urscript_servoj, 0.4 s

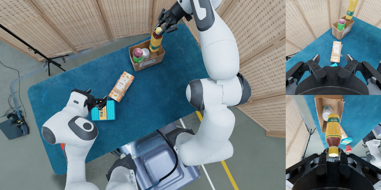R joints -17 34 -11 -66 48 77 19, 661 -347 371, -1 74 -67, -100 0 1, 29. L joints -3 -22 -8 -147 -54 147 34, 495 104 329, 41 -49 -77, -76 -65 0, 85. Camera 251 -37 1101, 17 -9 -98, -45 -89 0
servoj([-0.2986, 0.6015, -0.1920, -1.1524, 0.8457, 1.3478, 0.3358]) # right
rq_move(169) # right
servoj([-0.0535, -0.3820, -0.1448, -2.5585, -0.9385, 2.5590, 0.5855]) # left
rq_move(1) # left

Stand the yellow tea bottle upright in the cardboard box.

servoj([-0.2399, 0.5582, -0.2041, -1.3149, 0.7645, 1.5107, 0.2582]) # right
rq_move(255) # right
rq_move(0) # left
